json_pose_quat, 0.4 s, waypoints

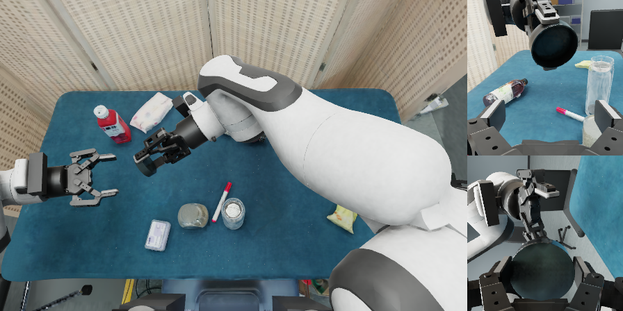R 421 196 288, -48 83 -27, 10 -25 -96, 59. L 398 292 249, 24 -94 -24, -97 -24 -4, 85. Camera 193 -20 870, 39 1 -92, 2 -100 0
{"right": {"position": [0.421, 0.196, 0.288], "rotation": [0.582, -0.772, -0.194, 0.168], "gripper": 0.059}, "left": {"position": [0.398, 0.292, 0.249], "rotation": [0.366, 0.611, -0.495, 0.497], "gripper": 0.085}}

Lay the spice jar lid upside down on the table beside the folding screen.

{"right": {"position": [0.439, 0.218, 0.303], "rotation": [0.676, -0.675, -0.206, 0.210], "gripper": 0.020}, "left": {"position": [0.394, 0.276, 0.292], "rotation": [0.342, 0.625, -0.367, 0.599]}}
